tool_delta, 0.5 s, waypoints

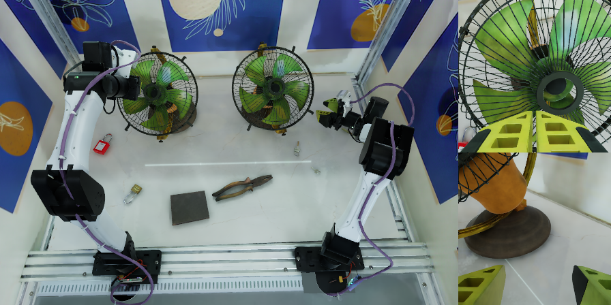R 328 865 696, -76 18 63, 64 1 77, 49. L -294 669 628, 16 73 66, 97 0 -23, 0. Camera 962, -1 86 51, 100 2 0

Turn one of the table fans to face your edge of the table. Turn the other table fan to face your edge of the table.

R476329466460480511509 L500500500500500500500
